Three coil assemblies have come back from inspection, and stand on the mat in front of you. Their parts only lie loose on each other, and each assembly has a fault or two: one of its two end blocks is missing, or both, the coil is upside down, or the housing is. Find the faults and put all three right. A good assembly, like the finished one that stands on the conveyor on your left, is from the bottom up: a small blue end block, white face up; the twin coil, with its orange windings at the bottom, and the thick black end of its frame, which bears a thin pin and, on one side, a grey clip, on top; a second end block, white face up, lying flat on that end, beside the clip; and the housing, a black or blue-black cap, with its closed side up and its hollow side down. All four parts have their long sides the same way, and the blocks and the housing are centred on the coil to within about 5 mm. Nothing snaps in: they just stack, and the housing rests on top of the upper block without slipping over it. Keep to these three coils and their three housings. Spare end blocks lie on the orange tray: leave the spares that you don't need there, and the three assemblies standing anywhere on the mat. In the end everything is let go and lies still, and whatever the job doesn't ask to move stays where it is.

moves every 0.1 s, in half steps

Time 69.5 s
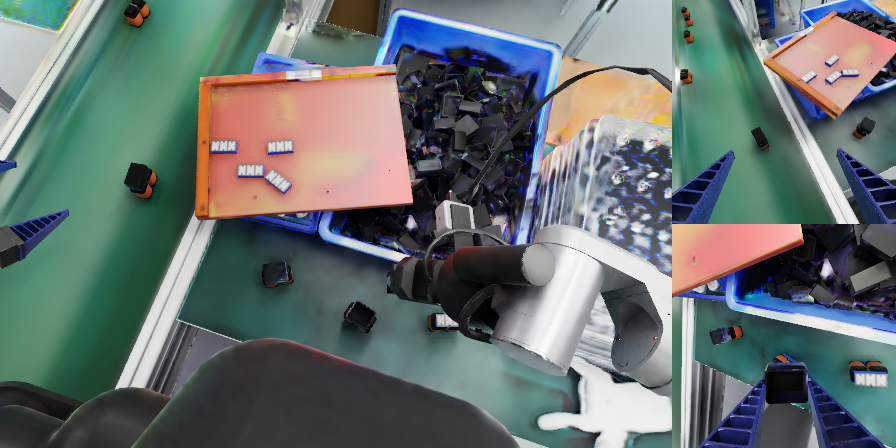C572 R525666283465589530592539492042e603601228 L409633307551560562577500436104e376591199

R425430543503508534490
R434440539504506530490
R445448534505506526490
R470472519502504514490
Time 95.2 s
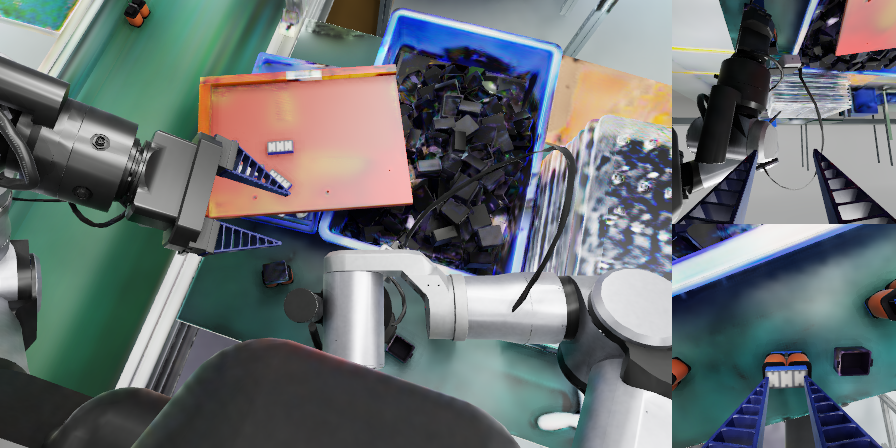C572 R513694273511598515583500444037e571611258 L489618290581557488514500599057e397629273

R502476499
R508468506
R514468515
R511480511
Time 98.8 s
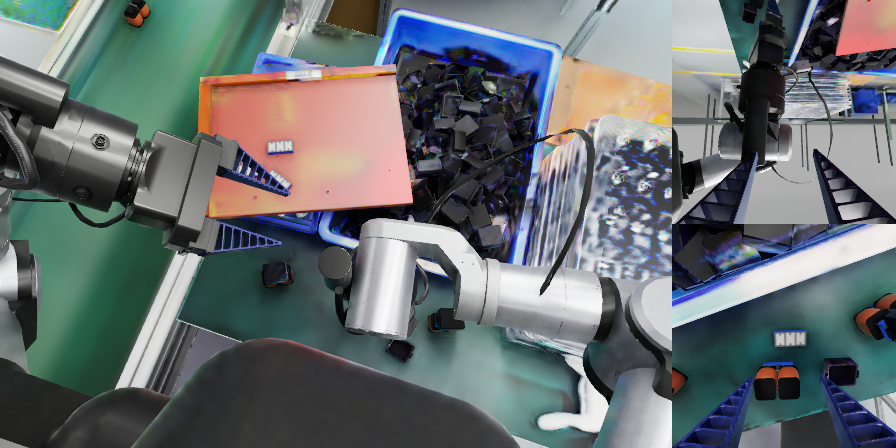C572 R518693276507599509583499444070e576609255 L489618290581557488514500599057e397629273

R491492498
hold
hold
R482508488495500504500
R467518478489500507500
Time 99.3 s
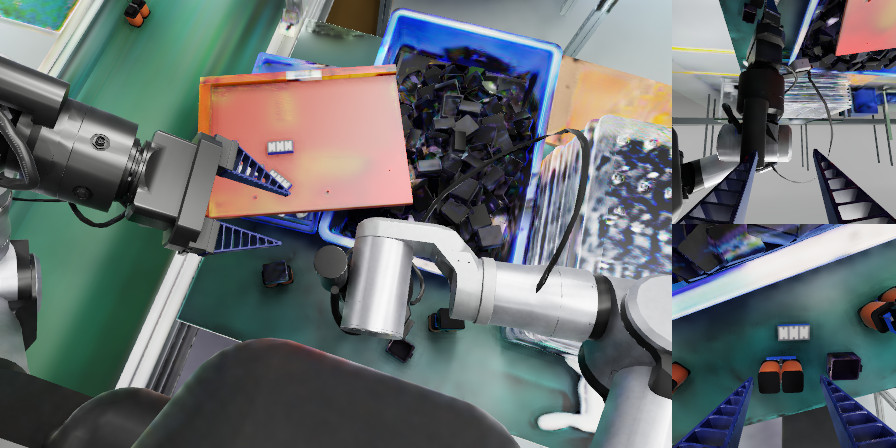C572 R516693274505600507583500444070e575609256 L489618290581557488514500599057e397629273

R474532482493500506500
R490540492
R498534494
R499524496
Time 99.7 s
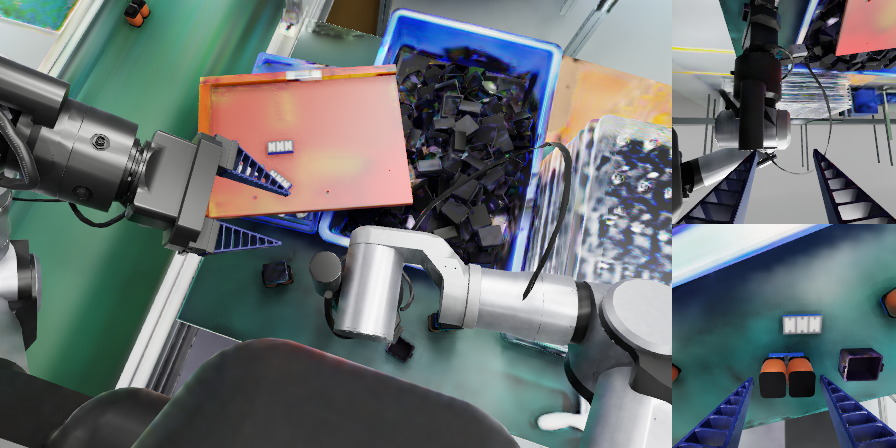C572 R513700273503600505583500444070e573613255 L489618290581557488514500599057e397629273

R500512500498500501472
R500506500498500501472
R500502500498502501483
R499500498500502500488
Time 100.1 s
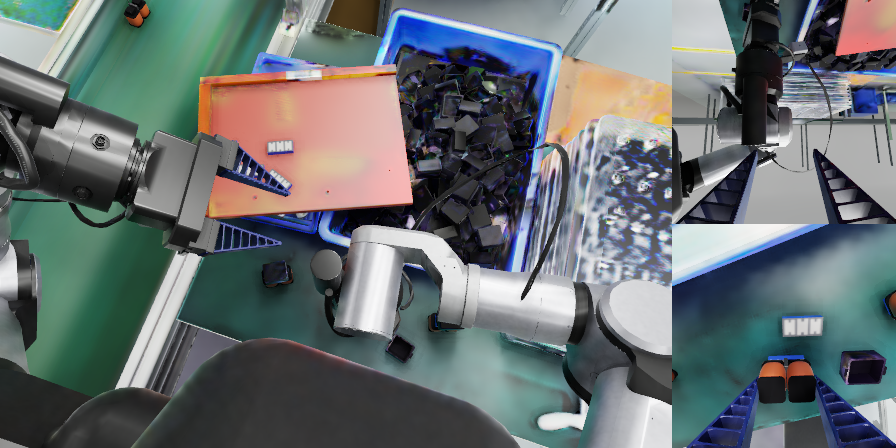C572 R513701273503600504583500444055e573614255 L489618290581557488514500599057e397629273

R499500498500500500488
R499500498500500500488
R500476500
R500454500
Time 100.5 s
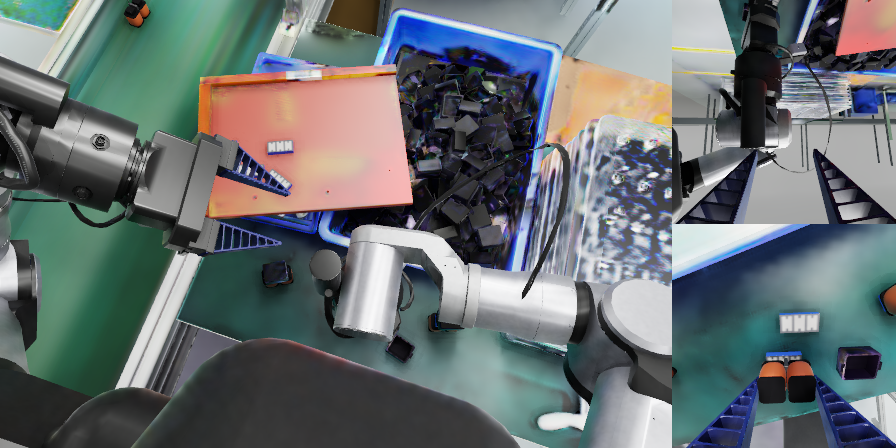C572 R513698272504600504583499444055e573612256 L489618290581557488514500599057e397629273

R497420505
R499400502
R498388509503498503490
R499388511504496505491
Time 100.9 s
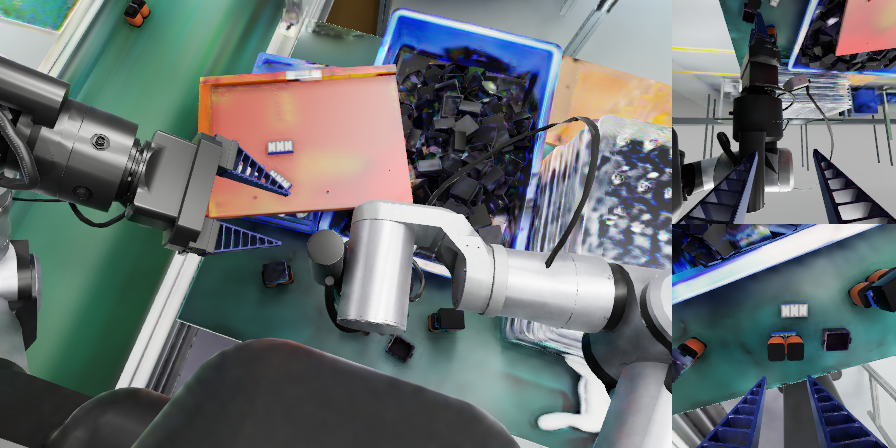C572 R513679272502600503583500444043e576603257 L489618290581557488514500599057e397629273

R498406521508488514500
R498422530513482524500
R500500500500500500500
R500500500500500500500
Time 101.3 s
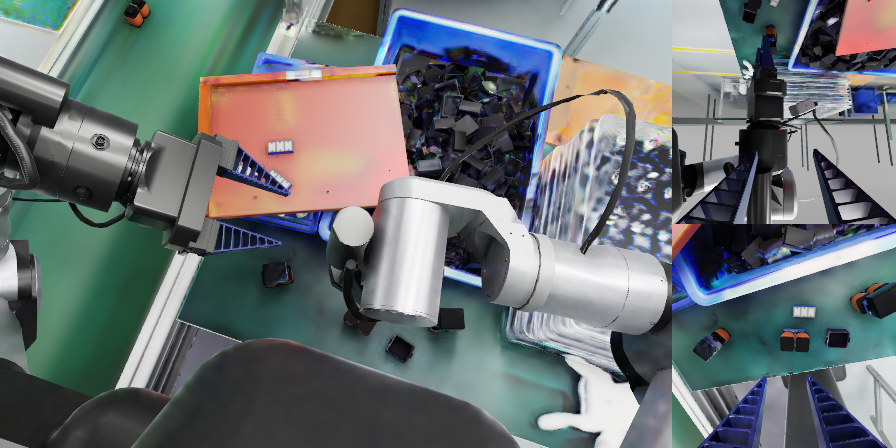C572 R513669275495600506586507449042e580598256 L489618290581557488514500599057e397629273

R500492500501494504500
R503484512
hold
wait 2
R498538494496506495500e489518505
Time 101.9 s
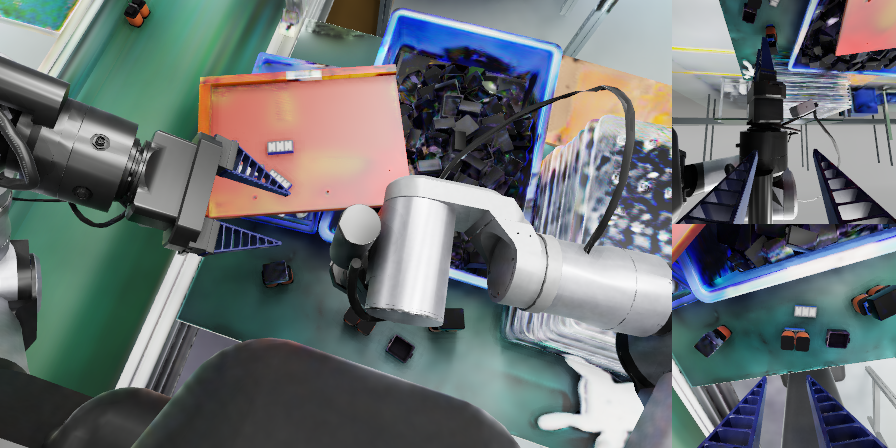C572 R513668276494600507586509450042e581597255 L489618290581557488514500599057e397629273

R501612479494514485500e466550511
R506634467493514481500e461558510
R505576474495506489500e478532504
R503518495
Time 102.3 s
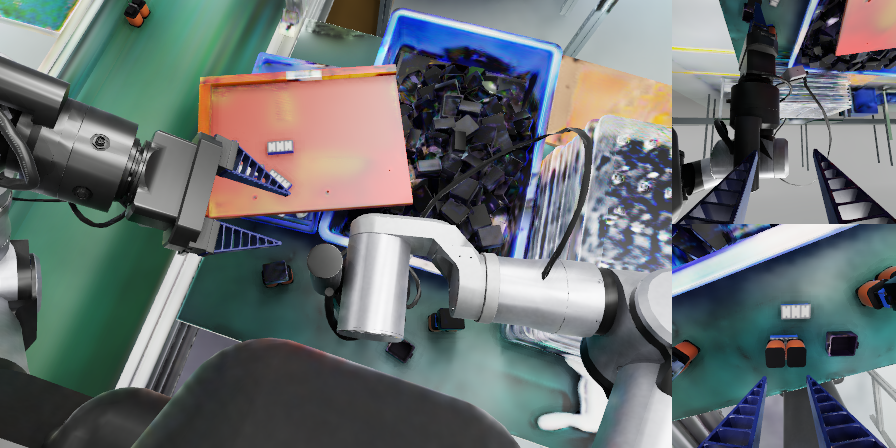C572 R513687271503600504583500444042e575606257 L489618290581557488514500599057e397629273

hold
hold
hold
R502528501500502500528
R502556501500502500528
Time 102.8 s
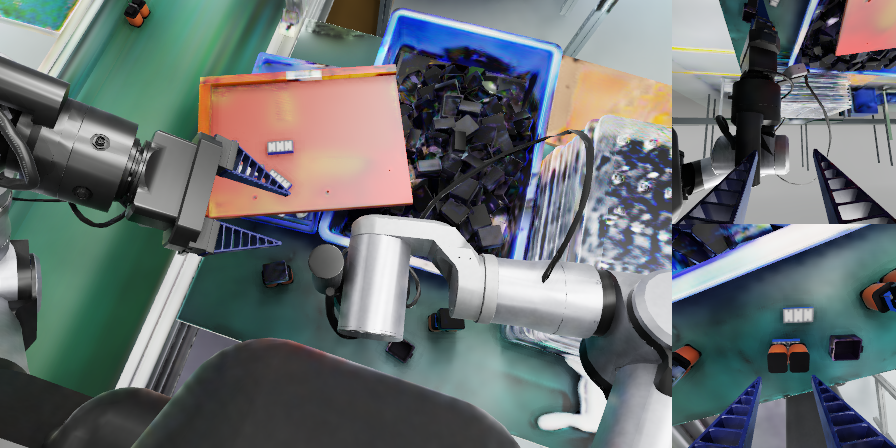C572 R513690272502600505582501443060e575607256 L489618290581557488514500599057e397629273

R502566493498500499517
R501560496
R501542498
R501526498
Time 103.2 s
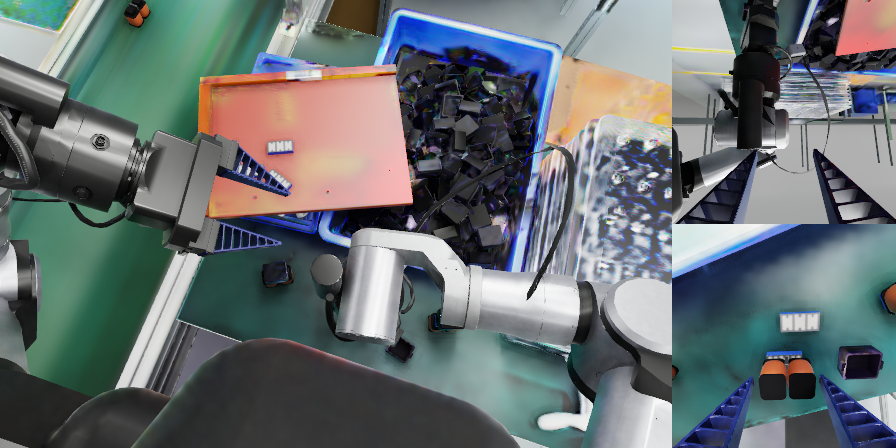C572 R513700272503600505582500443070e574613255 L489618290581557488514500599057e397629273

R499510498500500500472
R501504498500500500472
R501502498500500500483
R501502498500500500488
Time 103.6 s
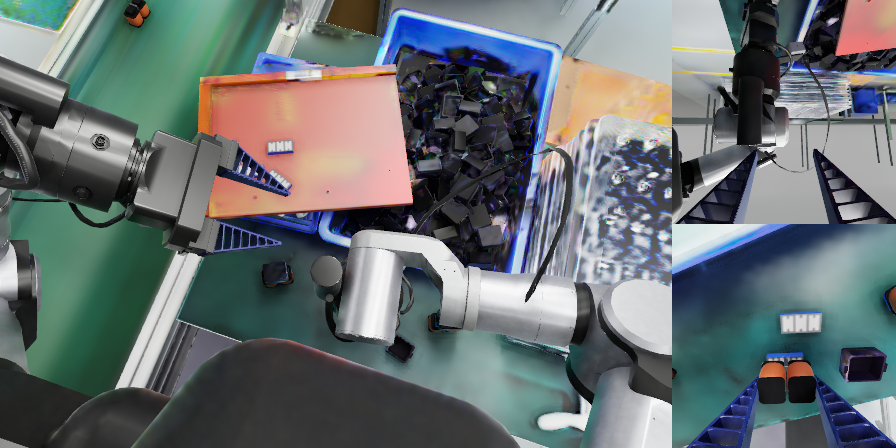C572 R513701272503600505582500443055e573613255 L489618290581557488514500599057e397629273

R501502498498500501488
R501502498498500501488
R501478498
R501454498
R497418505
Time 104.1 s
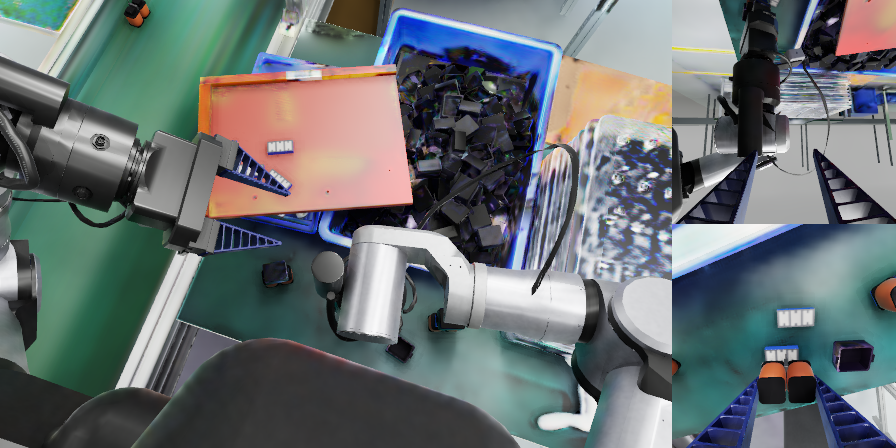C572 R514695271503600503582499443055e575610256 L489618290581557488514500599057e397629273

R497400505
R496390509504496501490
R498390509505496503490
R497406519508488514490
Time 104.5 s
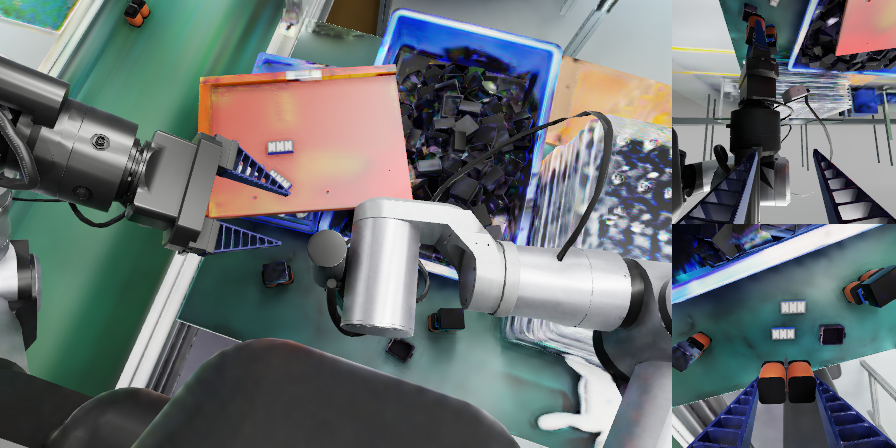C572 R513674272500600505584502445055e578600257 L489618290581557488514500599057e397629273

R496424532511480524490
R499446534512480528490
R498460532512480528490
R500470529510480528490
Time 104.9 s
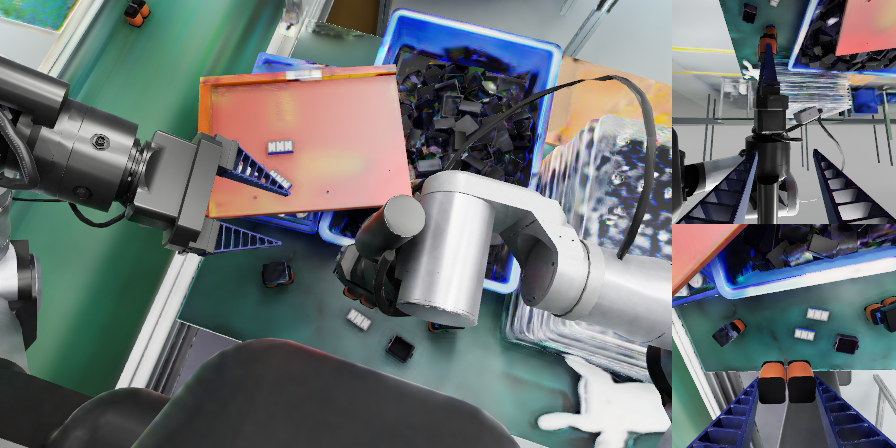C572 R513664278480597511589523460055e587596250 L489618290581557488514500599057e397629273

R498472532510480528490
R501474533509482526490
R501474533509482526490
R501474533512482528490
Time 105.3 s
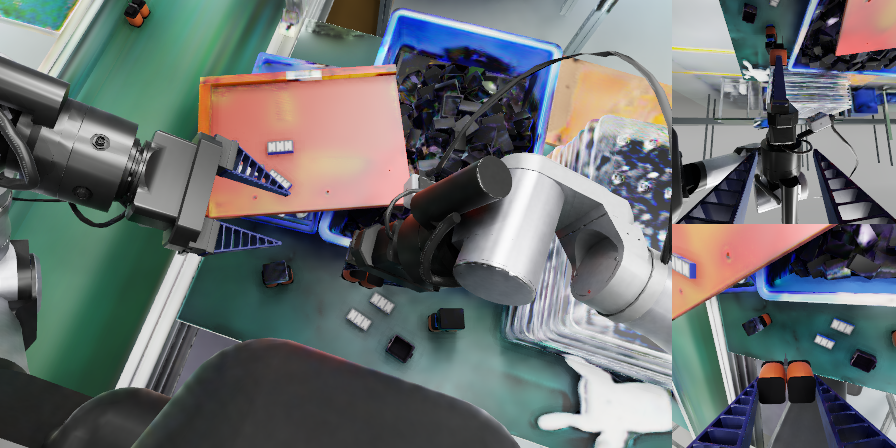C572 R512658284459590513588543477055e594598243 L489618290581557488514500599057e397629273

R501474535512482528490
R500478529509484525490
R501482527505488519490
R502490516503496510490
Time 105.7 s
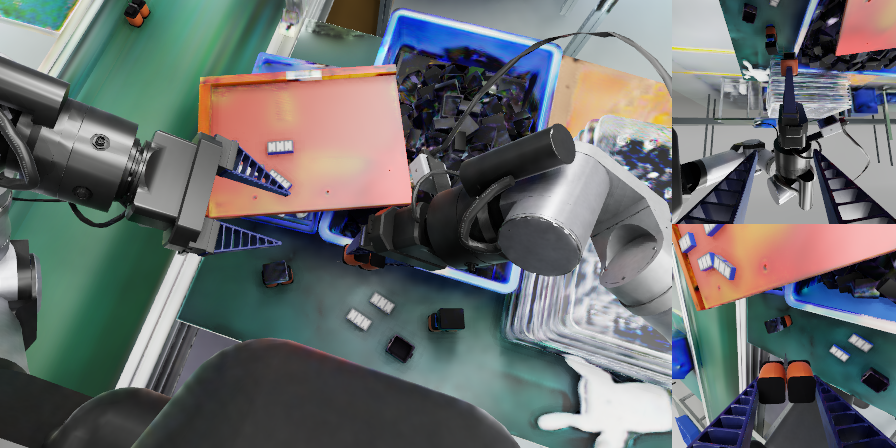C572 R512655289445583512582556489055e597601239 L489618290581557488514500599057e397629273

R502494508
hold
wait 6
Le499502498
L500502500506502498500e499502498
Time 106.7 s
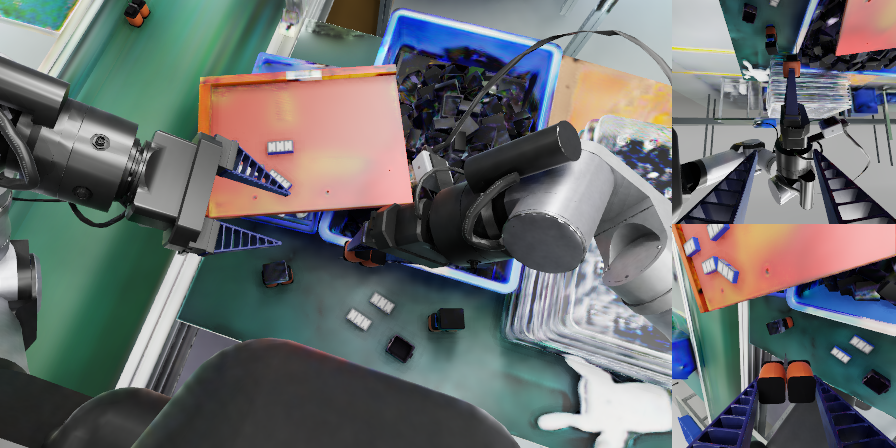C572 R512654290444582513581557489055e597602239 L489618290581557489514500599057e397629272

L502504499512506499500e501502498
L504504501516510498500e502502501
L506506500520514497500e504502501
L507508502524516498500e504504501
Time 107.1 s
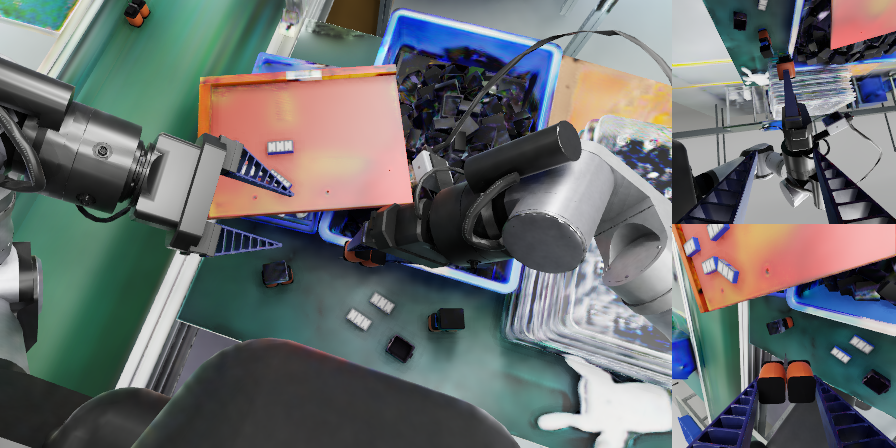C572 R512654290444582513581557489055e597602239 L489619290581558490522486596057e397630272

L507508502528520497500e505504503
L507508502530522496500e507504502
L509512502532522495500e506504500
L508514500536524496500e506506500
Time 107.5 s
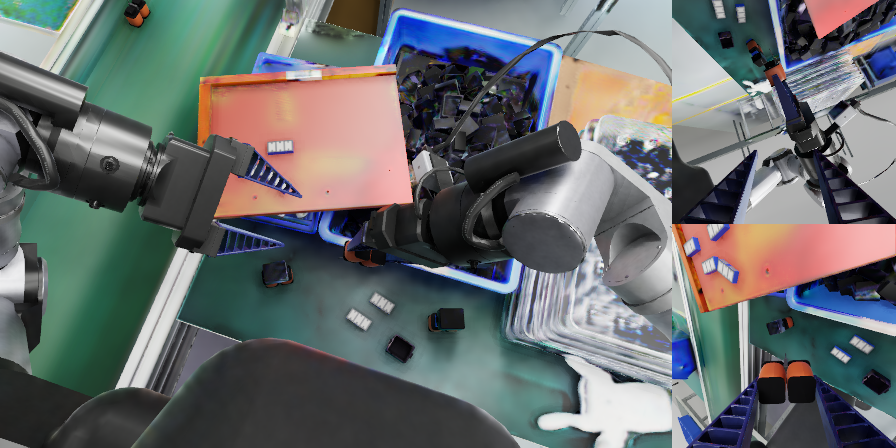C572 R512654290444582513581557489055e597602239 L491621291581558490536463585057e398631272

L508514500538526496500e507506502
L510514499538528496500e507504502
L510514499540530495500e507504502
L511514501540530495500e507506502
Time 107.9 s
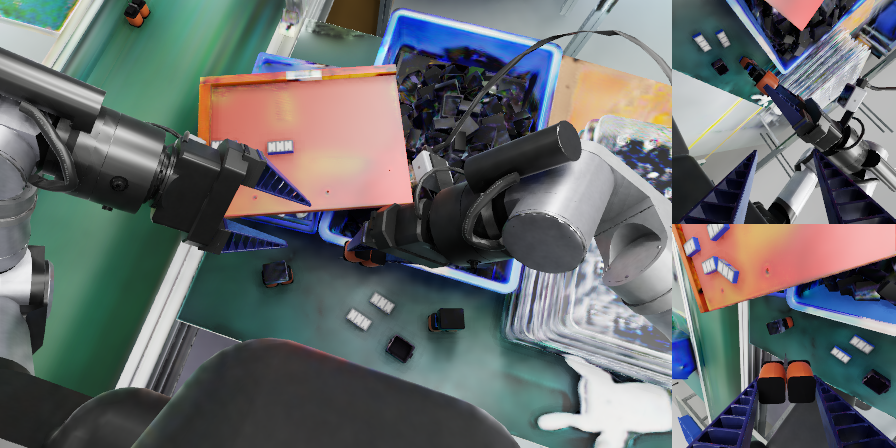C572 R512654290444582513581557489055e597602239 L492624291581558490551439561057e399632272

L511514501540528495500e509506502
L510514499540528495500e508506500
L510514497540530495500e506506500
L510514497538530494500e506506500
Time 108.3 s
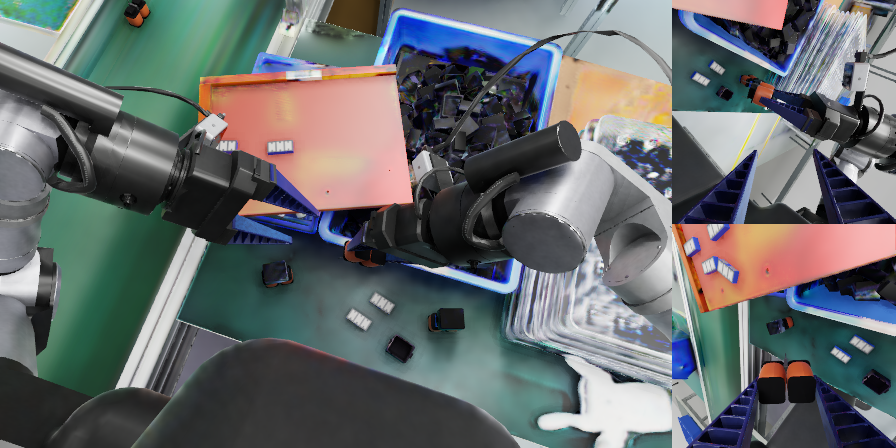C572 R512654290444582513581557489055e597602239 L494627290581558490558423528057e401633273

L510512499536528494500e506506500
L509514502534524495500e506504500
L508512500532522495500e506504500
L508512498528522497500e506504500
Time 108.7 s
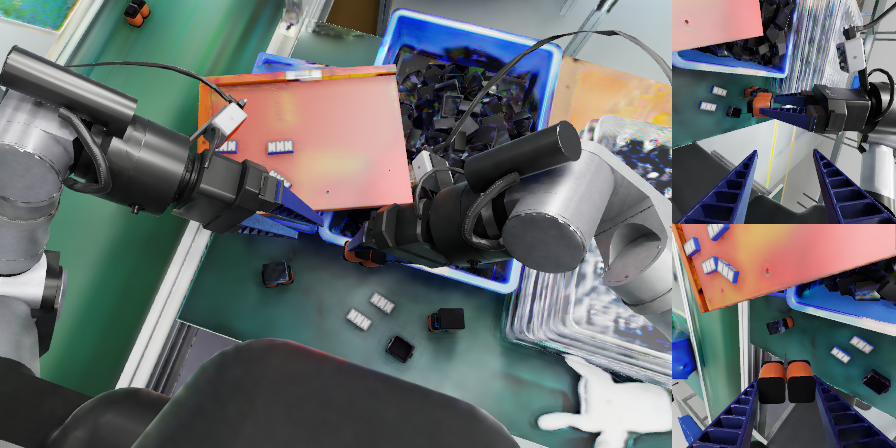C572 R512654290444582513581557489055e597602239 L496630291581557490558418497057e402634273

L506510498524520498500e507502502
L506508498520516497500e504502501
L504506499516512498500e504502501
L504506499512510499500e504502501
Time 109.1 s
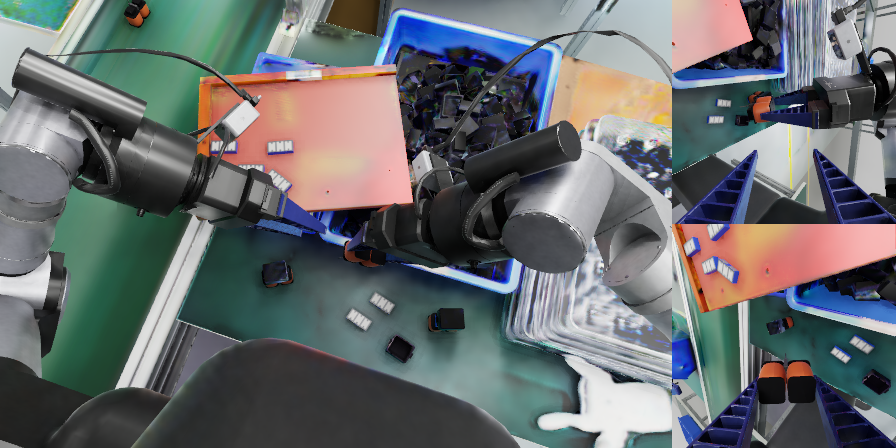C572 R512654290444582513581557489055e597602239 L496631291581557489555419480057e402634273

L502504499508506500500e502500501
Le500500500
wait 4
Le500500500
L502502499506504498500e500500500
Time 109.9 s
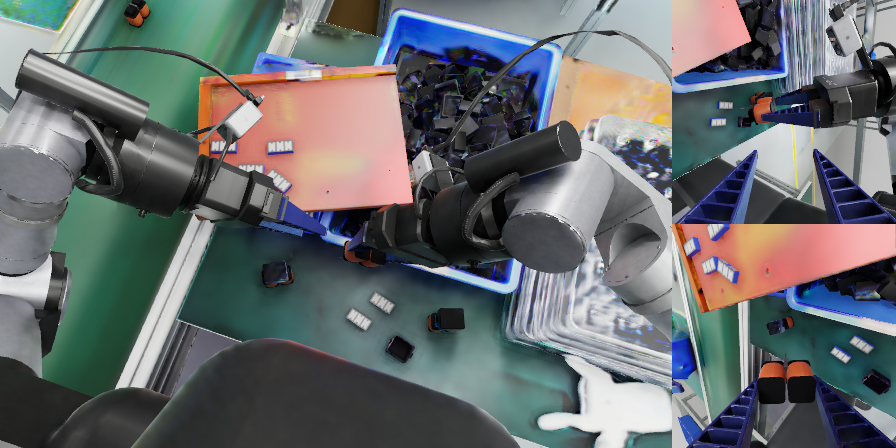C572 R512654290444582513581557489055e597602239 L497632291581558489554419476057e402634273

L504506501512510497500e499502498
L504510501518512497500e499502498
L505512503522514498500e499502496
L506512498528520497500e499502496
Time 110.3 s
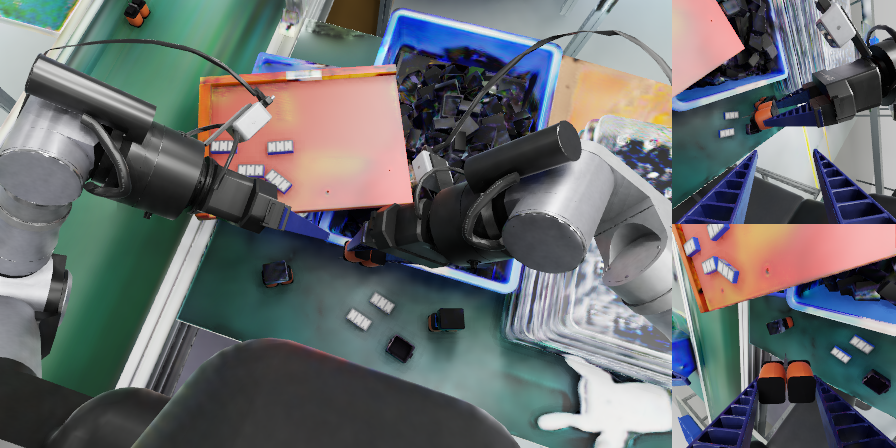C572 R512654290444582513581557489055e597602239 L498634291581557490549423458057e402635272

L508514500532522495500e499502496
L508518500534524495500e498504494
L508518500536526494500e498504494
L508518500538528494500e498504494
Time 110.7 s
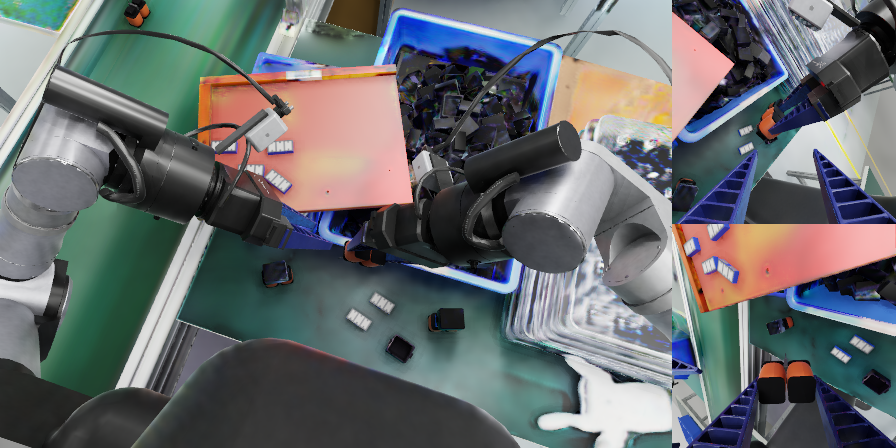C572 R512654290444582513581557489055e597602239 L499637291582557490535437431057e402635271

L508520500540528495500e498504494
L508522500540528495500e498504492
L508520498540528495500e496504493
L508520500538528496500e496504493
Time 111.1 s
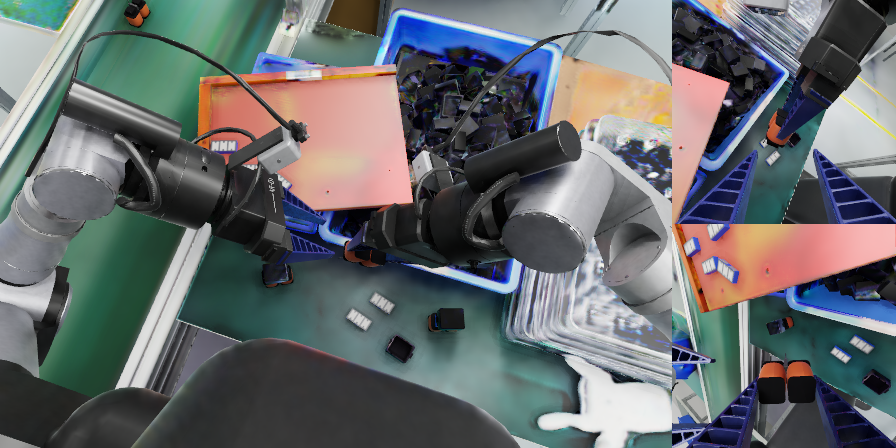C572 R512654290444582513581557489055e597602239 L501641291582557490516461409057e402636270

L508518500538528496500e498504494
L506518500536526494500e498504492
L506518498532524495500e496504493
L506516498528520497500e498502494
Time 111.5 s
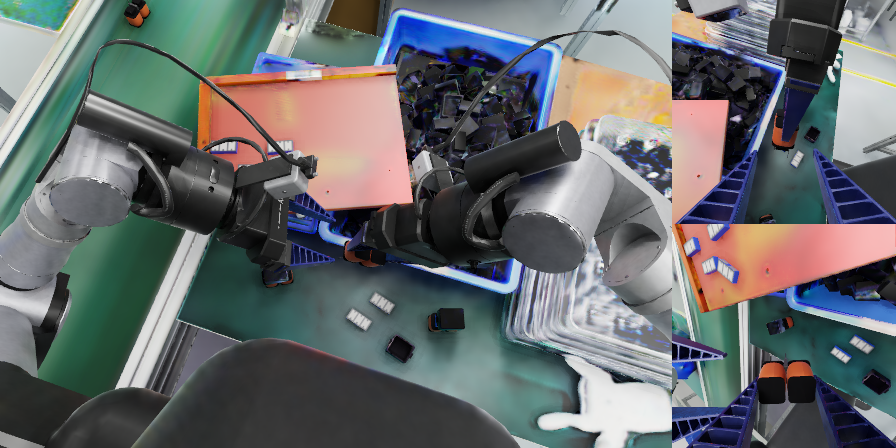C572 R512654290444582513581557489055e597602239 L503644291582557489497486401057e401637269

L504512499524518498500e499502496
L503510497520514499500e499502496
L502508499514510498500e499502498
L501506498508506500500e499500498
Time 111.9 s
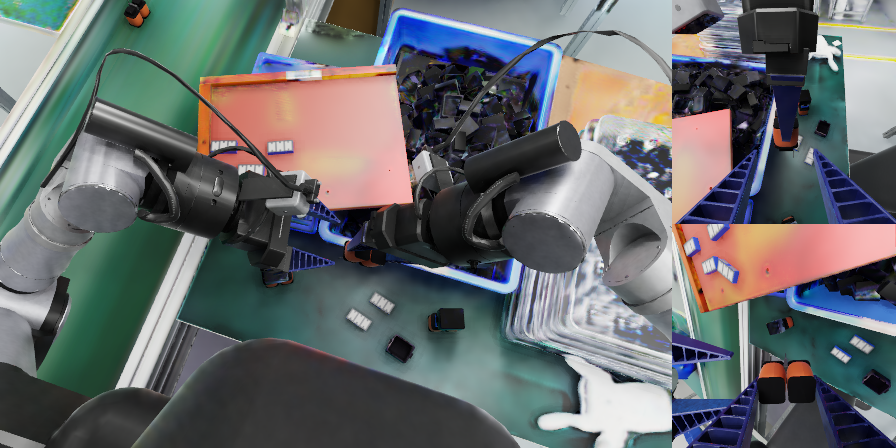C572 R512654290444582513581557489055e597602239 L503646291581557489487500401057e401637269

Le500500500
hold
hold
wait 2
L510506499
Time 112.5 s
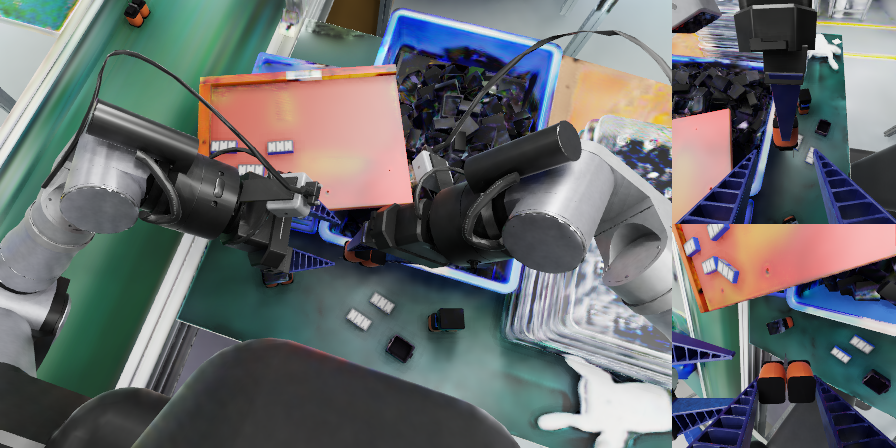C572 R512654290444582513581557489055e597602239 L504647291581558490487500401057e401637269

L518512497
L522514496
L520514497
L514508498
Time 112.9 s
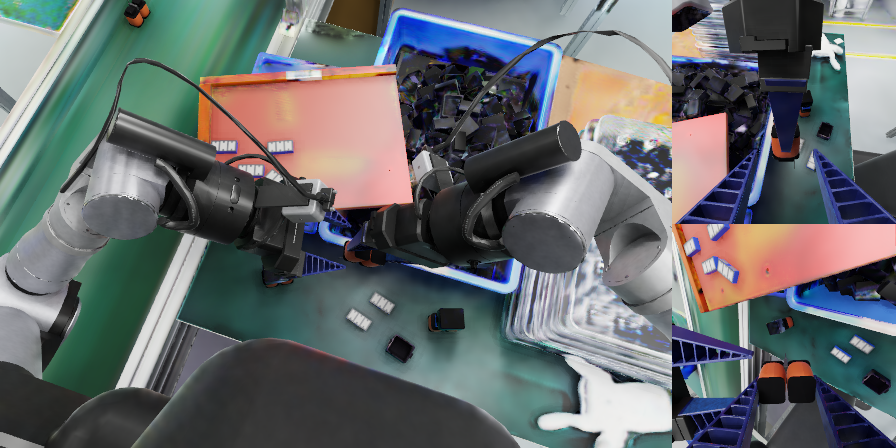C572 R512654290444582513581557489055e597602239 L507649290581558490487500401057e404639269

L512508499
L515510500
L514510498
L512508497
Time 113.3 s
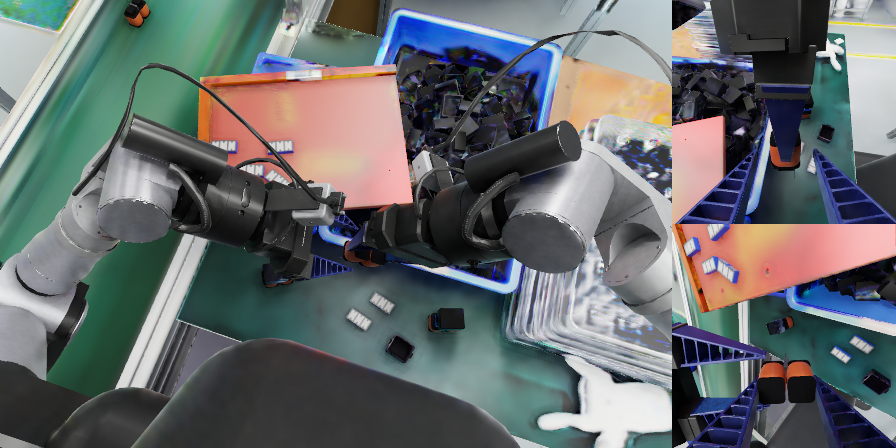C572 R512654290444582513581557489055e597602239 L510651290581558490487500401057e405640269

L512508499
L512508499
L510506499
L508506500
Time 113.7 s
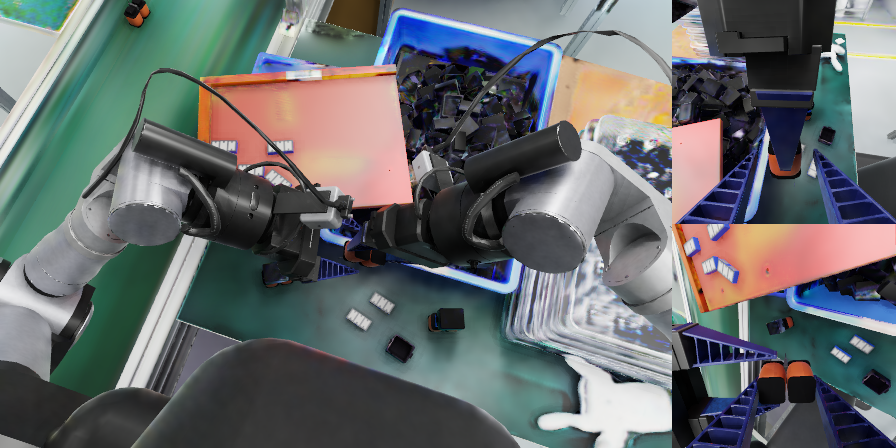C572 R512654290444582513581557489055e597602239 L512652290581558490487500401057e407640269

L508506500
L508506500
L508504498
L504502499
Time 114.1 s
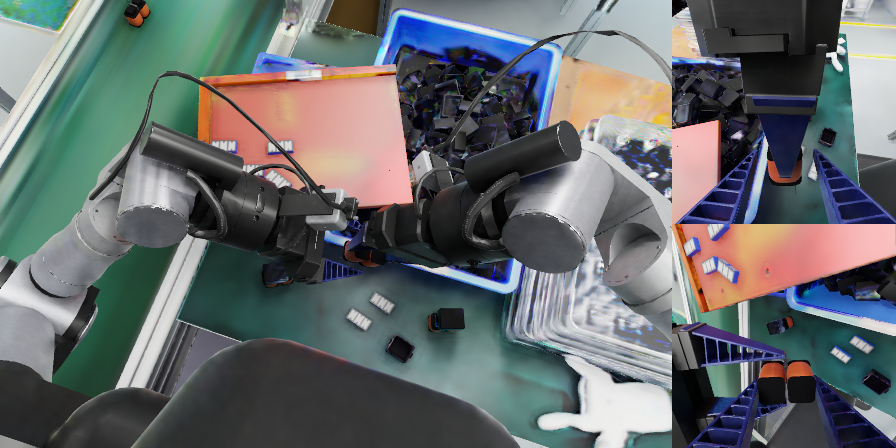C572 R512654290444582513581557489055e597602239 L513653289581558490487500401057e408641269

L504502501
L506504500
L506504500
L506504498
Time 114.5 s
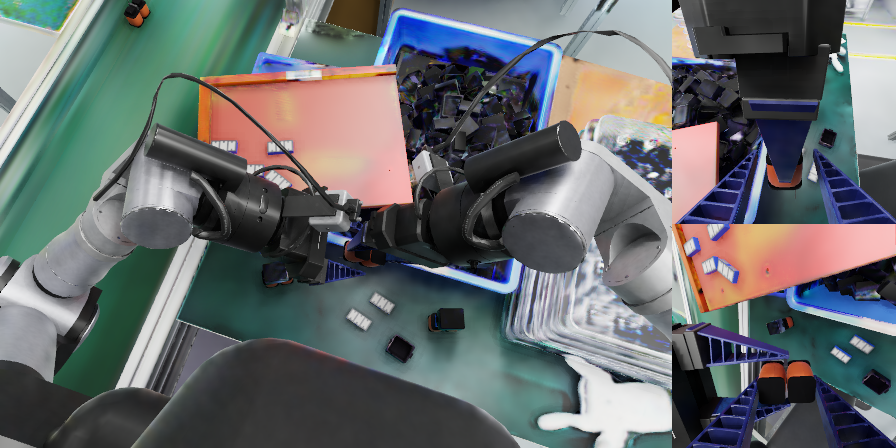C572 R512654290444582513581557489055e597602239 L514654289581558490487500401057e408641269

L506504500
L508504500
L506504500
L506504500
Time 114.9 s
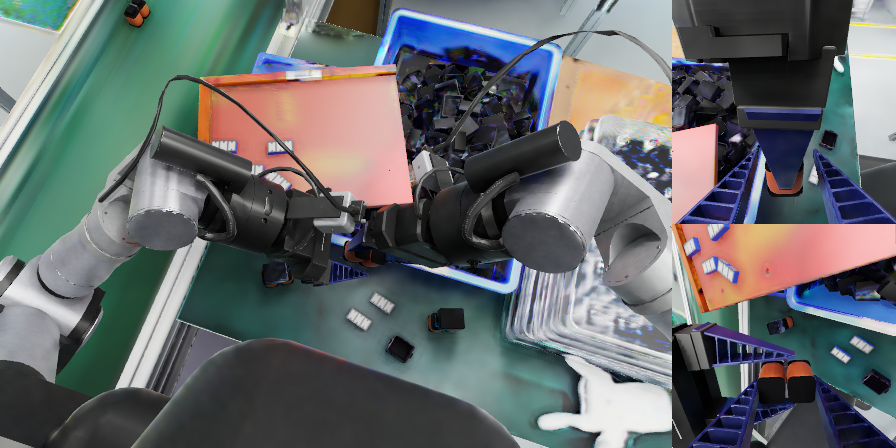C572 R512654290444582513581557489055e597602239 L515655289581558490487500401057e409642269

L506504500
L504502499500500500461
L502502499500500500461
L500500500500500500474
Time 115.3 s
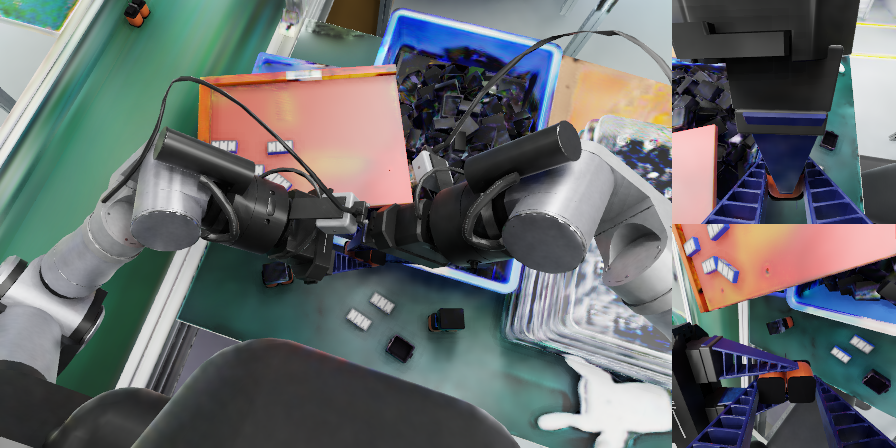C572 R512654290444582513581557489055e597602239 L516655289581558490487500401030e410642269

L500500500499500498489
L500500500499500498489
L500500500500500500489
hold
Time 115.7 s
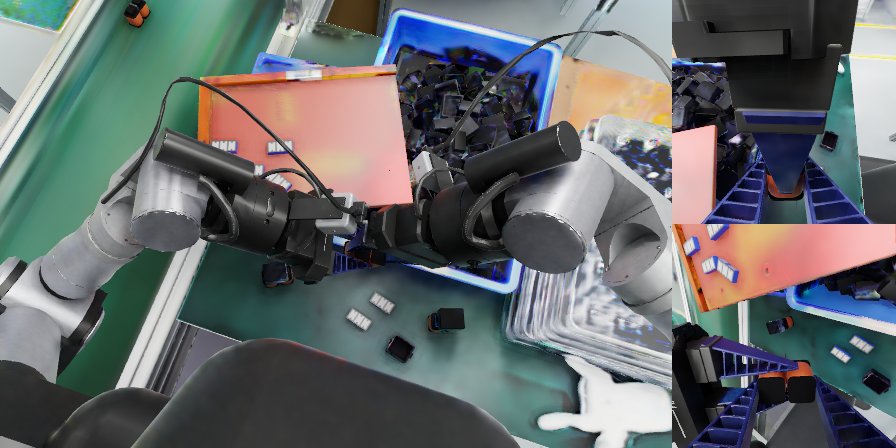C572 R512654290444582513581557489055e597602239 L516655289581557490487500401030e409642269

hold
hold
hold
R500500500501500502519
R500500500501500502519
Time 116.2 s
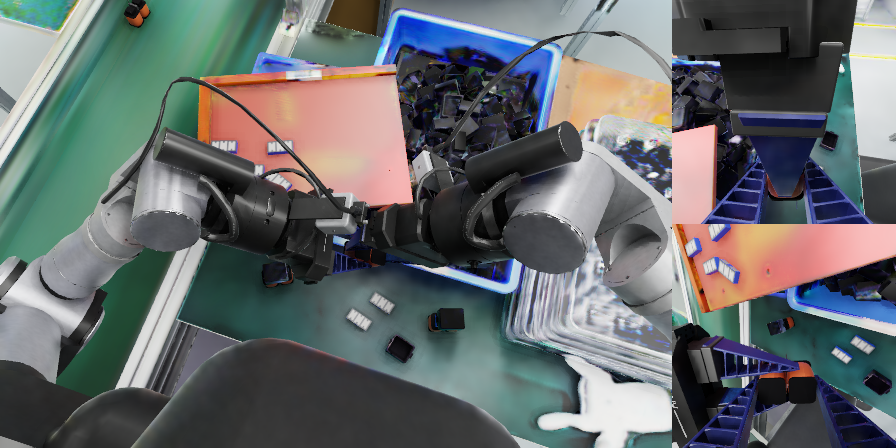C572 R512654290444582513581558489064e597602238 L516655289581557490487500401030e410642269

R500502500500498500514
hold
hold
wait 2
R515478496
